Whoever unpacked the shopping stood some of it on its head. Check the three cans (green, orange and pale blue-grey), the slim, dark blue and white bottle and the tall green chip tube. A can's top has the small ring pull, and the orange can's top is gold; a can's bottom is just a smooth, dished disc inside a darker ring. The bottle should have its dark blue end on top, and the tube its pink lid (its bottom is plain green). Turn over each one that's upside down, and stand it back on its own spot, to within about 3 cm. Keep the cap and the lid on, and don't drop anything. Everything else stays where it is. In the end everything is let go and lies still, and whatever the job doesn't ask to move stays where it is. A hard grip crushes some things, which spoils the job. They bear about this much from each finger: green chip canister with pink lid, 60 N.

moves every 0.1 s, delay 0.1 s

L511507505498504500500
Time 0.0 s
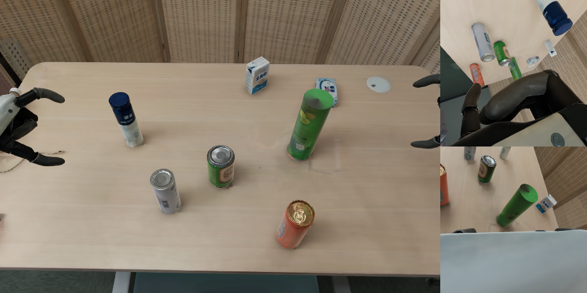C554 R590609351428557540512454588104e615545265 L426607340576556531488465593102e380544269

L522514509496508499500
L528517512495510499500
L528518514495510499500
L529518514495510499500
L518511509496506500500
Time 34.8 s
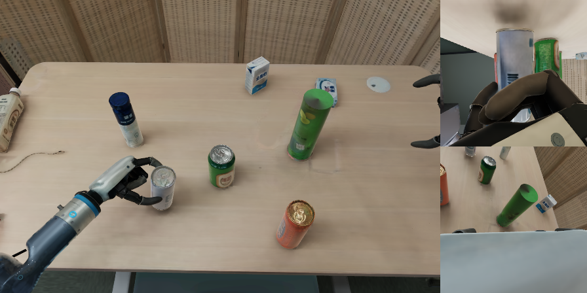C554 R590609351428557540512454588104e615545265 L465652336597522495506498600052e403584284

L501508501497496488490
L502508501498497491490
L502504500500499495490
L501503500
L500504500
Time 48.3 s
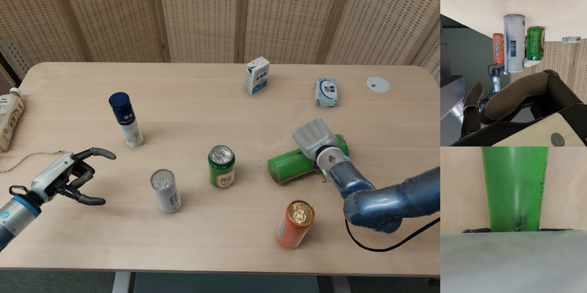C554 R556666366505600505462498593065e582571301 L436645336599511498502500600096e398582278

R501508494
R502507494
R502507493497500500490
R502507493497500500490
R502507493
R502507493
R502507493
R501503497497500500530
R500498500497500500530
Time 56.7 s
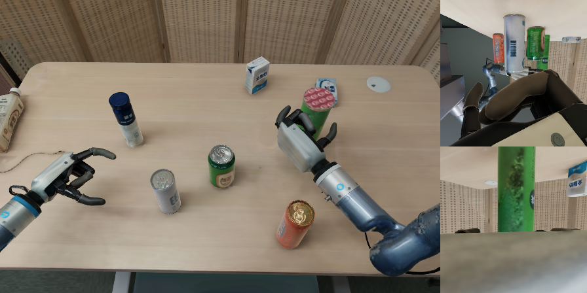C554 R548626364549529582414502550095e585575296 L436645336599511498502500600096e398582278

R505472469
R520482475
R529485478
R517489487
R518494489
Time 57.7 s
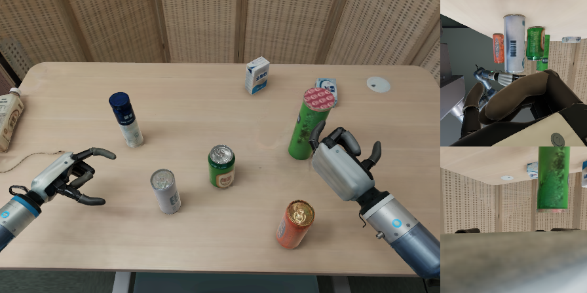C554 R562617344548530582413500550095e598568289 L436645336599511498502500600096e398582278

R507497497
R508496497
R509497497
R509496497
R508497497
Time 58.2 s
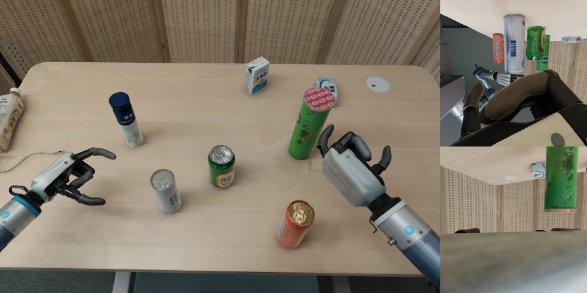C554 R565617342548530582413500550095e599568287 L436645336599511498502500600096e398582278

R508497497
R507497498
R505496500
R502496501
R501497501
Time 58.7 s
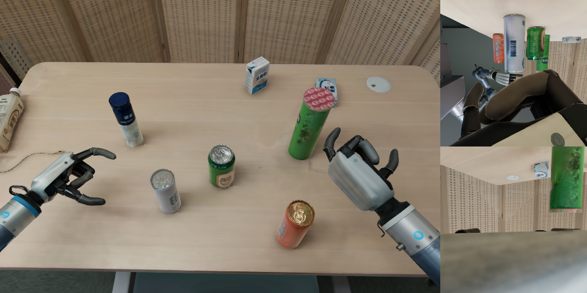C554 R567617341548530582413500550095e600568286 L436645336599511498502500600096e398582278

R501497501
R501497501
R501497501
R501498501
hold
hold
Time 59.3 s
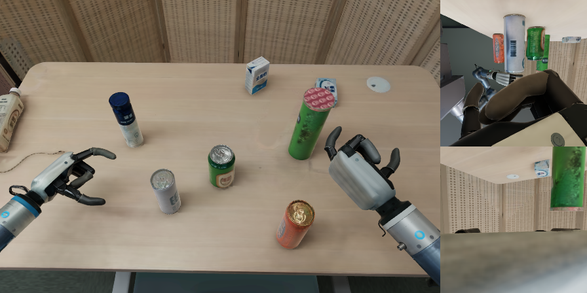C554 R567616341548530582414500550095e600568286 L436645336599511498502500600096e398582278

hold
hold
hold
hold
hold
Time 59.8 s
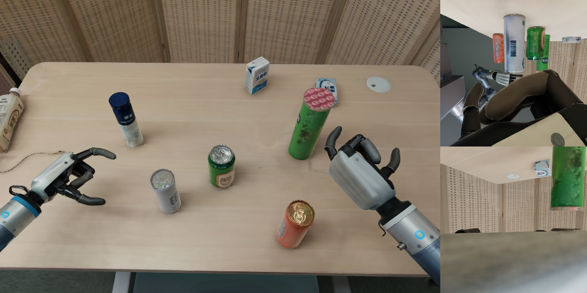C554 R567616341548530582414500550095e600568286 L436645336599511498502500600097e398582278

hold
hold
hold
hold
hold
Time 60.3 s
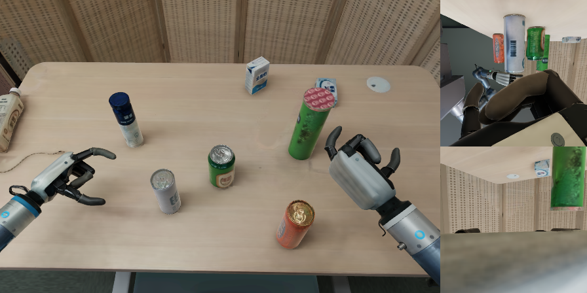C554 R567616341548530582414500550095e600568286 L436645336599511498502500600097e398582278

done
